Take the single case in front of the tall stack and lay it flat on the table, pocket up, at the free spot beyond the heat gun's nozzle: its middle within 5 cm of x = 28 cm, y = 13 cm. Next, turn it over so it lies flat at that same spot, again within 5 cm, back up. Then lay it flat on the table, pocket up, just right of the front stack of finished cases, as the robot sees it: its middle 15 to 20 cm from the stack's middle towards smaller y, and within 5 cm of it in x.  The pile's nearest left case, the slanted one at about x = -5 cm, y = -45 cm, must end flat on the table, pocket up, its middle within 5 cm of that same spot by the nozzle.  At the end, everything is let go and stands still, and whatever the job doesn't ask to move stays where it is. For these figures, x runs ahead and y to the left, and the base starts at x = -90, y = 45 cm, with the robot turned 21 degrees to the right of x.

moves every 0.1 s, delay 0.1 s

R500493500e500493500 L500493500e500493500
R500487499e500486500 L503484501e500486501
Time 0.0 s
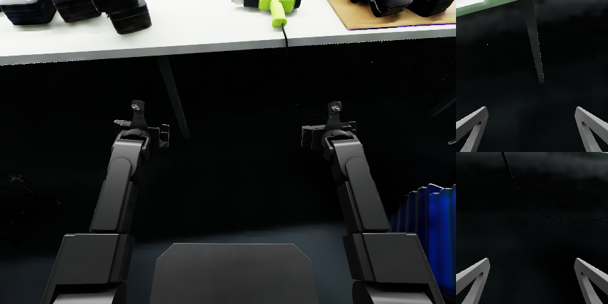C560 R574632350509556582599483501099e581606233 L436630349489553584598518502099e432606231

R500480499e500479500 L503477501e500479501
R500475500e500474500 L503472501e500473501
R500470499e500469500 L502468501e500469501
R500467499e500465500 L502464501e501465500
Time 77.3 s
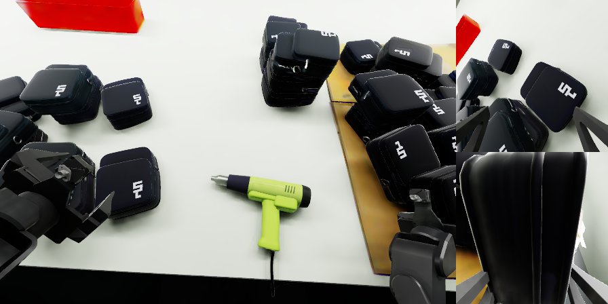C561 R627621274582532547549419469070e591593175 L440586284504564577567555450095e394575185

R492465498503499499490
R493463499503499499474
R493461500503498498475
R495470500504498498475
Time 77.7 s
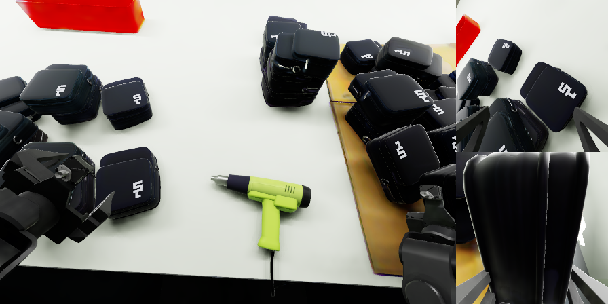C561 R625613272582534546550419470067e592591174 L440586284504564577567555450095e394575185

R497481501503499498490
R498490500
R498490501
R498490501
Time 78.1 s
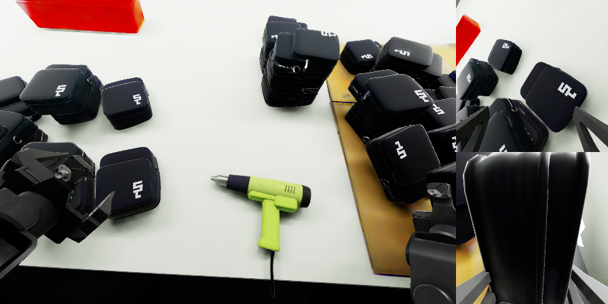C561 R625610272582533546550419470067e593590173 L440586284504564577567555450095e394575185

R498490501503499499490
R498492500
R499496499
hold
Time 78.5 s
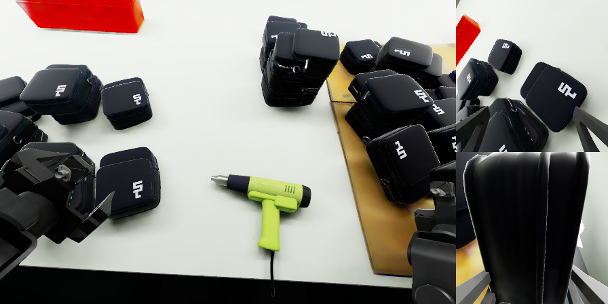C561 R624607272582532547549419468067e593590172 L440586284504564577567555450095e394575185

hold
hold
R478495506497487493490
R457492512493473487490
R442497514490467488490
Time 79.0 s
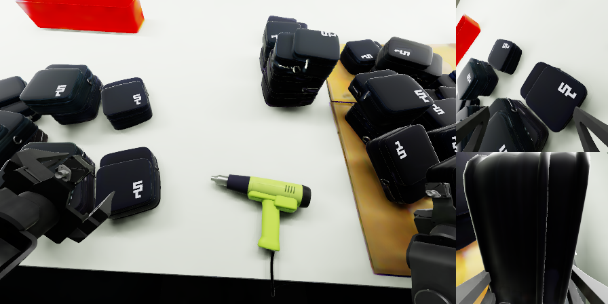C561 R620605274579525556545414475067e595588171 L440586284504564577567555450095e394575185

R443495514491468487490
R443493515492469488490
R443492515492468487490
R443493515493467488490
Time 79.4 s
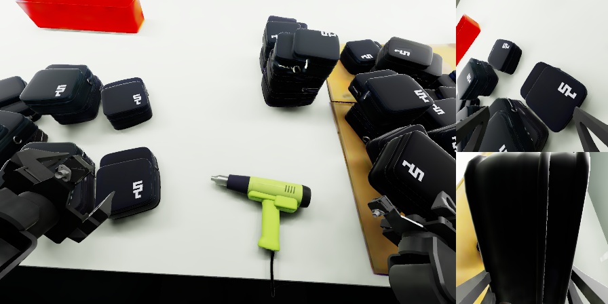C561 R598602280552521583529404506067e606580171 L440586284504564577567555450095e394575185

R443493515493468489490
R442494518494468490490
R441491524497467492490
R442492528499467493490
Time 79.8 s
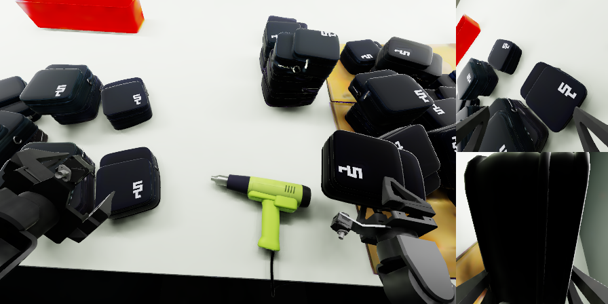C561 R576601286513526596504403526067e619576182 L440586284504564577567555450095e394575185

R442495529499467495490
R442499533500467498490
R442502535500467500490
R446512538498468500490
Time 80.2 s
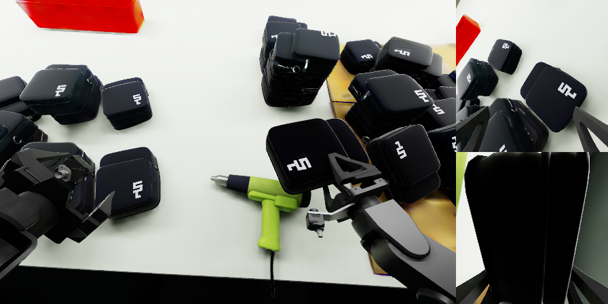C561 R551598298466526590485404522067e626580205 L440586284504564577567555450095e394575185

R448518541497469500490
R449518544498470500490
R446518545498470502490
R444519544497470502490
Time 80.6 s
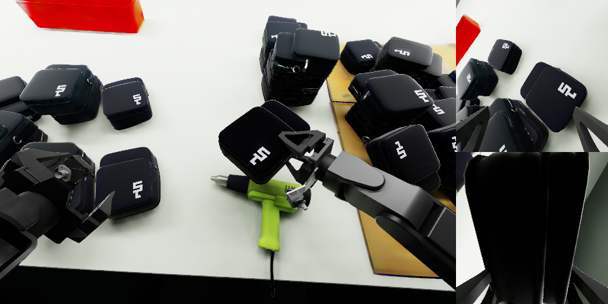C561 R528601312427526563476404513067e623584233 L440586284504564577567555450095e394575185

R446521546497470500490
R446520547497470500490
R446521548497471500490
R452525541497476499490
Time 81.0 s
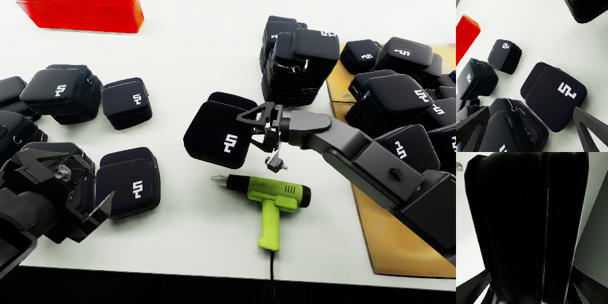C561 R506603326405523519477403501067e608586262 L440586284504564577567555450095e394575185

R458529535496480497490
R467533522496485496490
R473533516497490496490
R479533505497491497490
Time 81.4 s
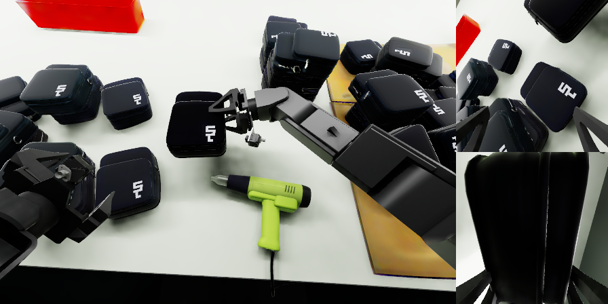C561 R490610335403523490477403494066e588583282 L440586284504564577567555450095e394575185

R480534502497493496490
R487522502498496497490
R493510504
R499502505
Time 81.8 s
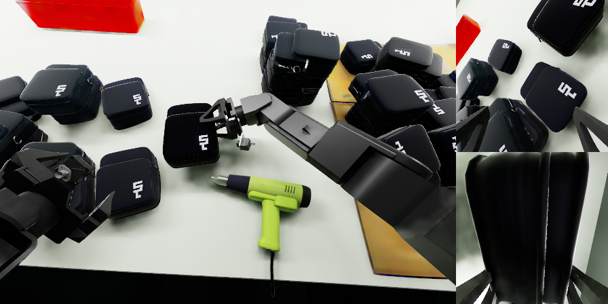C561 R484619335405525481476403494066e577583287 L440586284504564577567555450095e394575185

R498501504
R497500502
R497501502
R496500501
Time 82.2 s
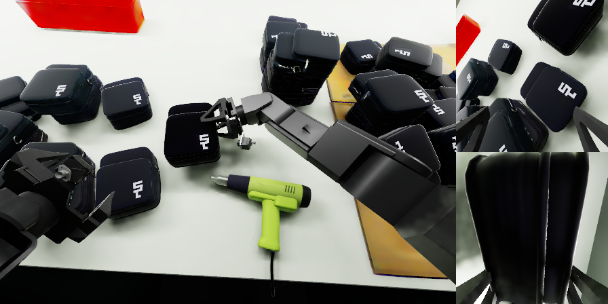C561 R485620336405526481475403494066e577583287 L440586284504564577567555450095e394575185

R496500500
R498500500
R499500500
hold
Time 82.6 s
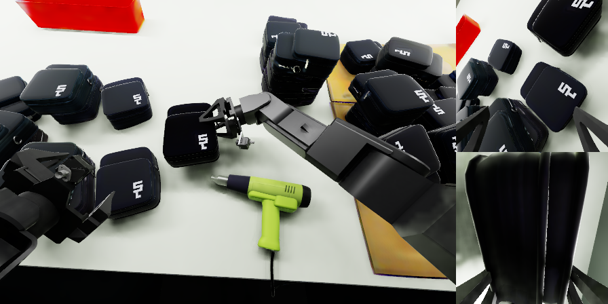C561 R484620336405526481475403494066e576582288 L440586284504564577567555450095e394575185

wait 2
R496506498500500498490
R492512497
R492512496500500498490
R495512497500501497490
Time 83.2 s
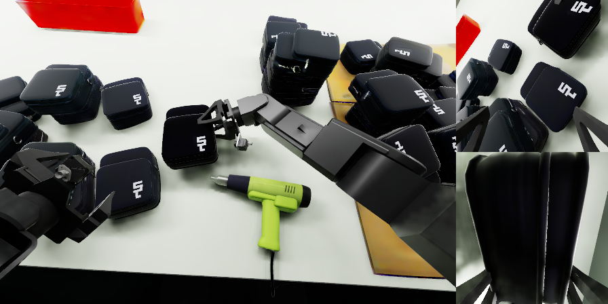C561 R482622335406528480473404494066e575582288 L440586284504564577567555450095e394575185

R499512497500500496490
R499511497500500497490
R499510498500500497490
R499509498500500496490
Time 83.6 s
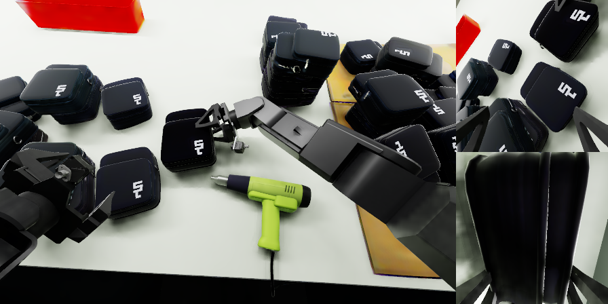C561 R481626335407532481469405493066e573582288 L440586284504564577567555450095e394575185

R500507499500500497490
R500505499501500497508
R500507500501500496500
R501507499501499497500
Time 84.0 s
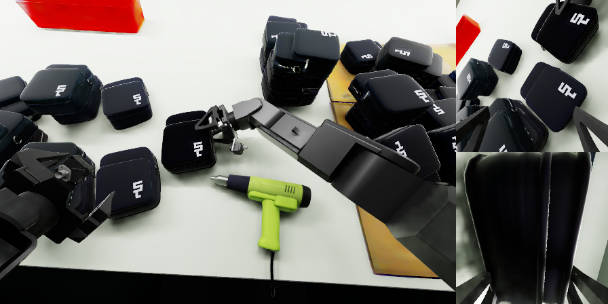C561 R480627335408535482466406493067e572582289 L440586284504564577567555450095e394575185

R503507497
R504509497
R504509497
R504509497
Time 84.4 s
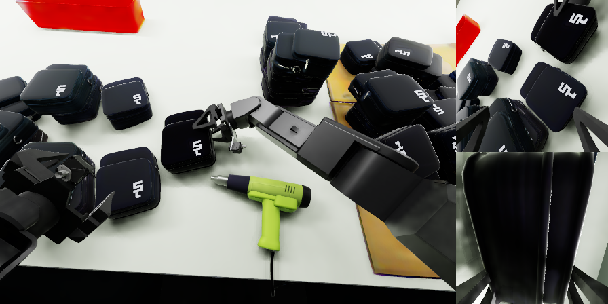C561 R480627335408536482465407491068e572582289 L440586284504564577567555450095e394575185

R504509497
R504508498
R504508498
R504507498
R504507498
R503505497
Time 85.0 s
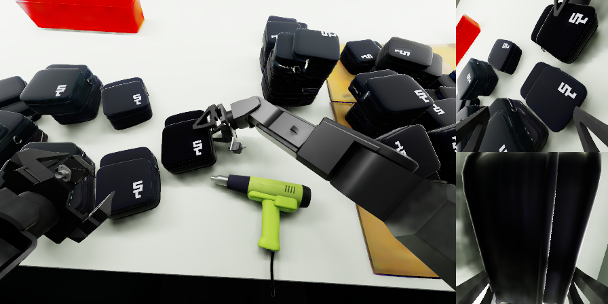C561 R480627336409536482465407491068e572582289 L440586284504564577567555450095e394575185

R502505497
R502505497
R502504497
R502505497
R502504497
R502504498
R502504497
R502504498
R502504497
R502504498
R500500497499500499522
R498496497499500499522
R509489501500500502513
R523492504
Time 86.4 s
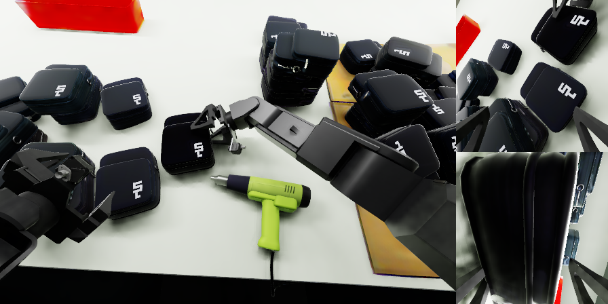C561 R480628335410539481462408492087e572582289 L440586284504564577567555450095e394575185

R533492508
R536492511501503502500
R536490512500504501500
R534487511499505501500
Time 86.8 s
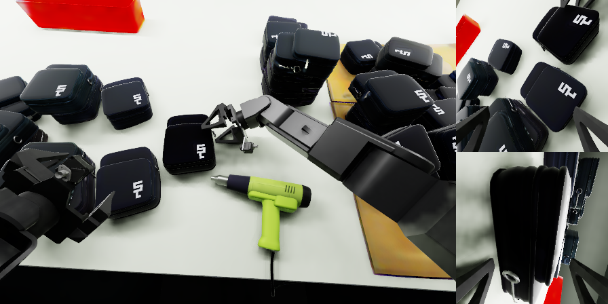C561 R489628335410539479462408492088e579581288 L440586284504564577567555450095e394575185

R527478507497510500500
R520469502495514499500
R513459494495513501500
R504449494497512503500
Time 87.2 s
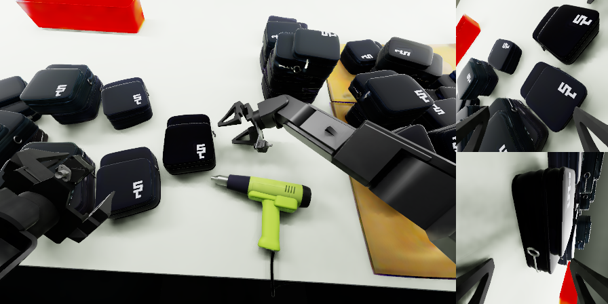C561 R501628336412546490453412509088e590580284 L440586284504564577567555450095e394575185

R498443495499511503500
R499441495499512503500
R502443495498512503500
R503445493498511503500
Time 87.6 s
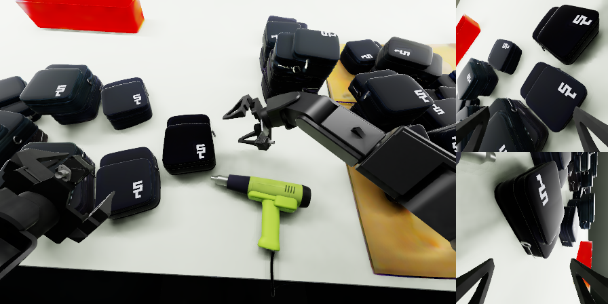C561 R504618333415552503451418529089e599580278 L440586284504564577567555450095e394575185

R503446495498512502500
R503445495498512502500
R499455498502506504500
R495466501505500506500
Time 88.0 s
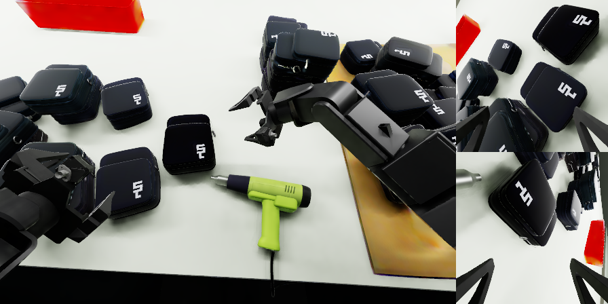C561 R508608330419558513453424546089e602581275 L440586284504564577567555450095e394575185

R495477501504499505500e503495502
R496479502504500505500
R498480502503499503500
R498481502503499503500
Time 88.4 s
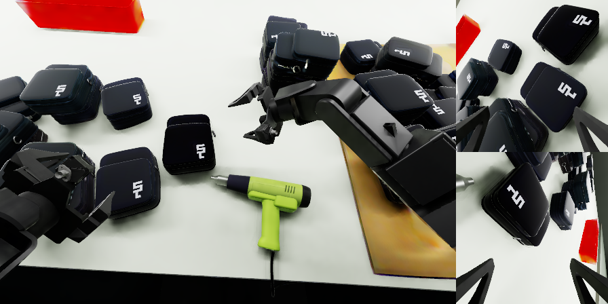C561 R507605330418556514455423545089e603581275 L440586284504564577567555450095e394575185

R498482503504499503500
R500488503503500502500
R501493503
R500495502
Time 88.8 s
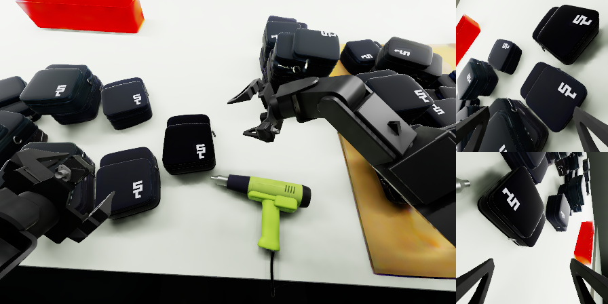C561 R507602330417554515456421543089e603581275 L440586284504564577567555450095e394575185

R499497501
R500497501
R500499500
hold
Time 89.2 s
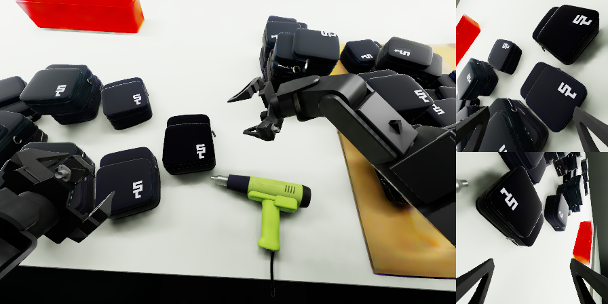C561 R507601330417553515457421542089e603580275 L440586284504564577567555450095e394575185

hold
hold
hold
hold
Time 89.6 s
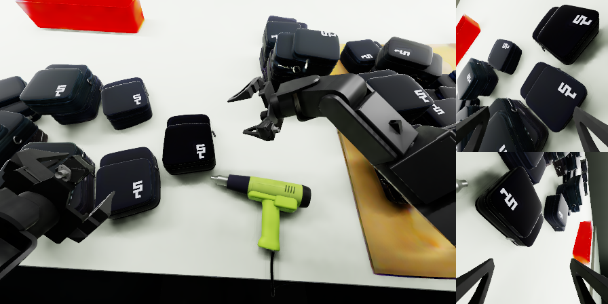C561 R507601330417553515457420542089e603580275 L440586284504564577567555450095e394575185

hold
hold
hold
hold
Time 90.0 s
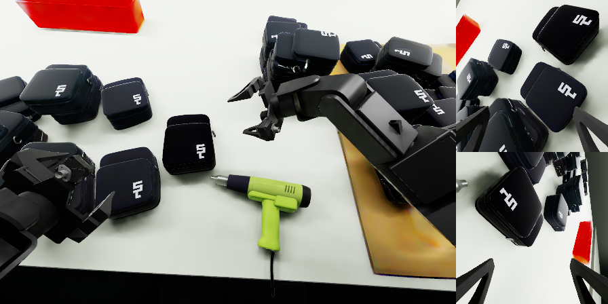C561 R507601330417553515457420542089e603580275 L440586284504564577567555450095e394575185

hold
hold
hold
hold
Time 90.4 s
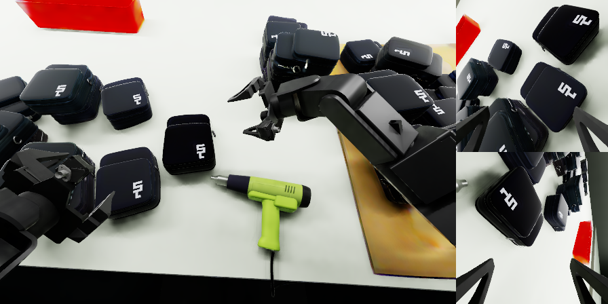C561 R507601330417553515457420542089e603580275 L440586284504564577567555450095e394575185

done
